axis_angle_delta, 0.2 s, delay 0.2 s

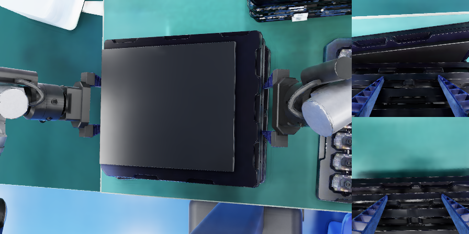R 349 -152 80, 0 43 -90, -100 2 1, 103. L 359 264 82, -1 -42 -91, 100 -2 0, 103. Camera 309 -203 924, 2 31 -95, 1 -95 -31

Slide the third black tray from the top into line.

right position: 0.1 0.6 0.4; rotation: 0.96 -0.17 -0.22 1.5
left position: 0.4 -1.4 0.3; rotation: -0.96 0.11 -0.25 1.8
